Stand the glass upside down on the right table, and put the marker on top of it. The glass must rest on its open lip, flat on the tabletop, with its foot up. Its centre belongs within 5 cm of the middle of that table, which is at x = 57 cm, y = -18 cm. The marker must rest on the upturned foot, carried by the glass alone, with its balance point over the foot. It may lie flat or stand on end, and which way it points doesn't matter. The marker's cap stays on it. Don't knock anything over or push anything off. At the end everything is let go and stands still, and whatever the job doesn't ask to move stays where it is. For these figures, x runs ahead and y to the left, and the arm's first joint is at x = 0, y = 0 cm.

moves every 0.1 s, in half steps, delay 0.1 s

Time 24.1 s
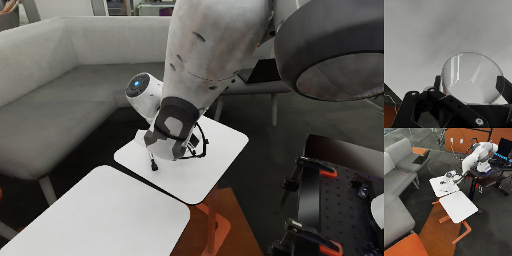C537 R497631410532585543420500560087e529498313

R506472501470502521500
R507468500460504529500
R506464499453504534500
R503458495452504536500
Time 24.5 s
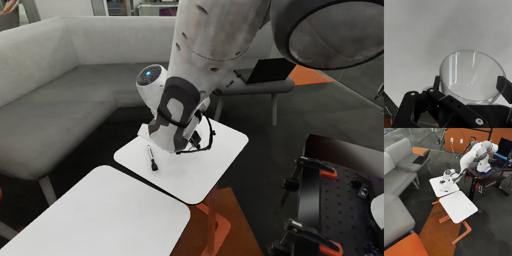C537 R497632412525591534420499560088e530493321

R501458491451502537500
R499460487453502537500
R499464487453502537500
R500468488456500536500
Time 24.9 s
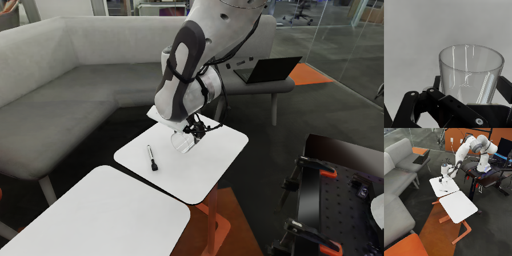C537 R498631414507599509421500562088e540482343

R499472490456500536500
R502474489455500533500
R499476490455500533500
R494476494454500535500
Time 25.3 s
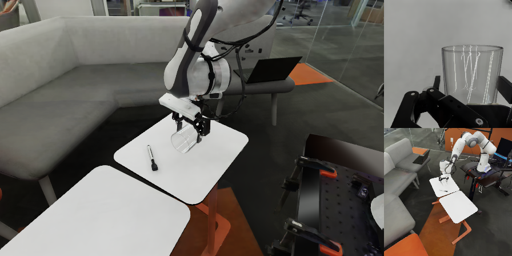C537 R500631414492599491422499562088e550479357

R489478498454500535500
R489482503454500535500
R489492507456500536500
R487500509457500534500
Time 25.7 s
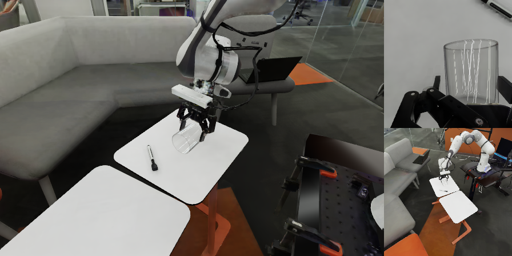C537 R501630413476593471422500563088e561480370

R485504509470500526500
R483506508475498522500
R480506506476498520500
R479504503473498521500
